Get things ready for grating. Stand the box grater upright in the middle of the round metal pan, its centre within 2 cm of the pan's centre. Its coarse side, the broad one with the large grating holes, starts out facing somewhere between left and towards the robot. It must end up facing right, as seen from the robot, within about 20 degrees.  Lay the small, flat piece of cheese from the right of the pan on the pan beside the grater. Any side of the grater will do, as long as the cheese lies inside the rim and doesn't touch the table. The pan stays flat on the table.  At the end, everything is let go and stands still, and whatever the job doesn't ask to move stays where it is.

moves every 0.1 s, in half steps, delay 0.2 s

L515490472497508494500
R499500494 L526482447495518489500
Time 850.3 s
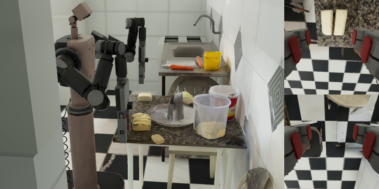C520 R481678587503600500487501401103e453625568 L502677801499600503489503401103e482622822

R499500494 L541470417490526483500e511466491
L553462396488532479500e513460487
L557460393489532477500
L556462391489532477500
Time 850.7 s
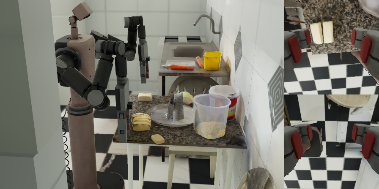C520 R481678587503600500487501401104e453625568 L513669781513599493469497405106e484617817

L558460389487534477500
L556460389487534477500
L556462389487532477500
L554462389487532477500e505504453
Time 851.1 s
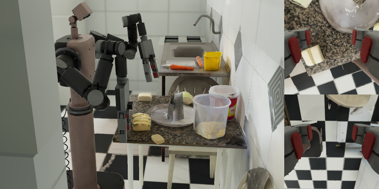C520 R481678587503600500487501401104e453625568 L526660757527594478446496416106e486614810

L556468387487534475500e503516455
L554478385487534475500
L554498387486534481500
L554516389487536487500
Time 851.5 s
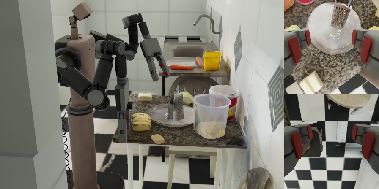C520 R481678587503600500487501401104e453625568 L539653732536584460426499432106e487616804

L540524421489526491500
L524526447493518495500
L511518473498510498500e496516484
L499508494e498510486
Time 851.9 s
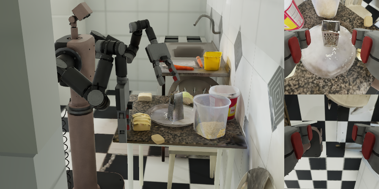C520 R481678587503600500487501401104e453625568 L547656717534579448416500446106e486620801

L496502496
L496502498
L496504498
L496504498
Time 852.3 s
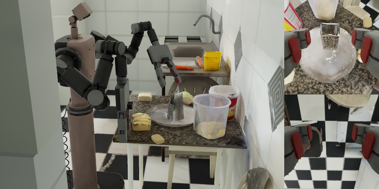C520 R481678587503600500487501401104e453625568 L548658716533578448415500447106e486623799

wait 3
L513528487
L525554475
L525566469500502500494
L524564465500502500494
L519554468
L513542474
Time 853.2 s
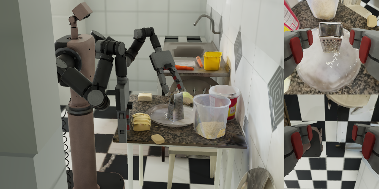C520 R481678587503600500487501401104e453625568 L553669710533578447415500447098e485626797

L508526485
L503512494
L502504496500500500460
L500502498500500500460
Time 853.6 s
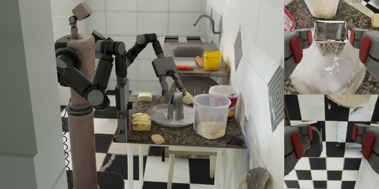C520 R481678587503600500487501401104e453625568 L555675707533578447415500447098e484628794

L498500500500500500460
L500500502500500500460
L500500500500500500460
L500500500500500500460
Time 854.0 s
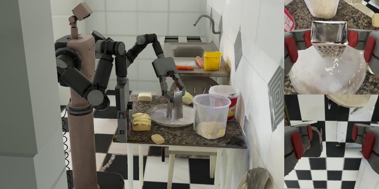C520 R481678587503600500487501401104e453625568 L555675706533578447415500448053e484628794

L500490500
L500480500
L500478500
L500482500
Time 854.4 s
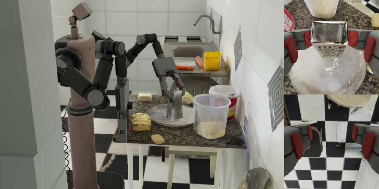C520 R481678587503600500487501401104e453625568 L555674707532579448415500448053e485627794

L500490500
hold
Le497502490
Le497502490
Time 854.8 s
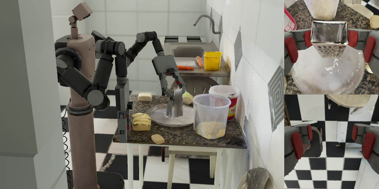C520 R481678587503600500487501401104e453625568 L555671706533578447415501448053e485626793

hold
hold
hold
hold
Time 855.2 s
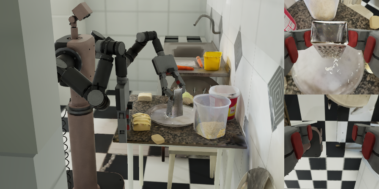C520 R481678587503600500487501401104e453625568 L555671706533578447415500448053e484627793

L503500508500488500490
L506500515500476500490
L505500526500464500490
L508500533500456500490
L508500533500454500490
L508500535500452500490
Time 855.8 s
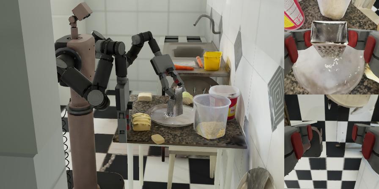C520 R481678587503600500487501401104e453625568 L557671713547579460435499424053e483631789

L508498533500452498490
L508498533502452500490
L508498533502452500490
L510496533500450498490
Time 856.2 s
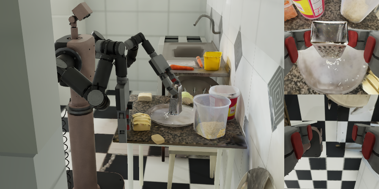C520 R481678587503600500487501401104e453625568 L558672720557579477463499407053e481632782

L508498533500450500490
L508498535500452500490
L510496533500454500490
L507498529502456500490e494450460
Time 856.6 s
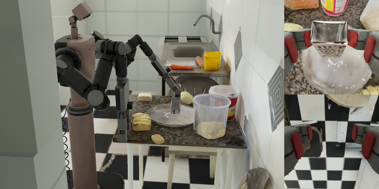C520 R481678587503600500487501401104e453625568 L561672729561579502505499400053e478627771

L504504520502470500490e497462476
L506508513502482500490
L501518506500490500490
L500522502500496500490
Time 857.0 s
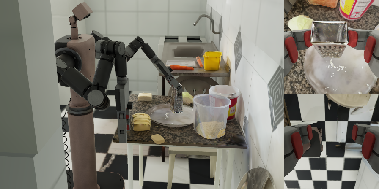C520 R481678587503600500487501401104e453625568 L562673734559579515525500403053e477622766

L500516500
L498508500
L498502500500498500540
L500500500500498500540
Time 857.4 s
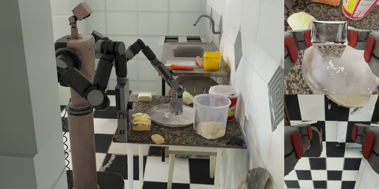C520 R481678587503600500487501401104e453625568 L562676733559579516526500404053e477622765

L500500500500500500540
L500500500500500500524
L500500500500500500522
L500500500500500500508
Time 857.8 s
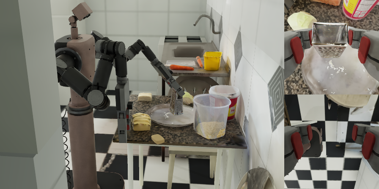C520 R481678587503600500487501401104e453625568 L562676733559579516527500404096e476622764

hold
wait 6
L481474496500510500500
L465450492500520500500
L466444498498534500500
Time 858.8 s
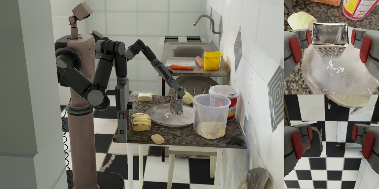C520 R481678587503600500487501401104e453625568 L560674733559579515524500403105e477623766

L469444507498546500500
L483466514500550498500
L497486512500550498500
L500496516500550500500e520520592
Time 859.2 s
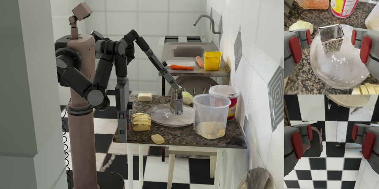C520 R481678587503600500487501401104e453625568 L554662733562578492487500401105e481628779

L502494518498552500500e515512595
L504494522498550500500
L505496524498550500500
L507496523500550500500
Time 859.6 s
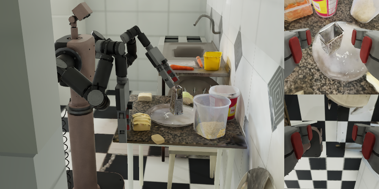C520 R481678587503600500487501401104e453625568 L554662736555579472454500411106e483630795

L507496525500548500500
L507494523498550502500
L507494523498550502500
L507492523500546500500
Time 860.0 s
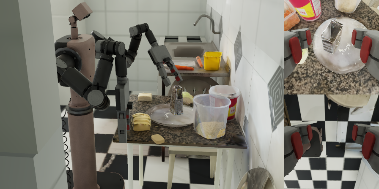C520 R481678587503600500487501401104e453625568 L554662740537579451419500441106e484625809

L506492521498546500500
L506494515498534500500
L505494510498522500500
L502496504500512500500
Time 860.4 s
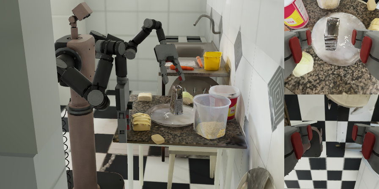C520 R481678587503600500487501401104e453625568 L555661744522579442406501465106e485615814

L500496500
hold
hold
hold
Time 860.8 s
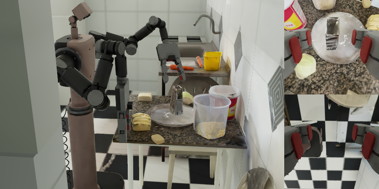C520 R481678587503600500487501401104e453625568 L556660745519579441405501470106e486610813

L502520484500500500480
L503542470500502500480
L502554462
L506554461
L506544467
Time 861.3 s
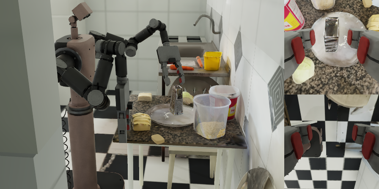C520 R481678587503600500487501401104e453625568 L557667739519578441404501471084e486613811

L505536473
L504522483
L499512492
L500504498500500500460
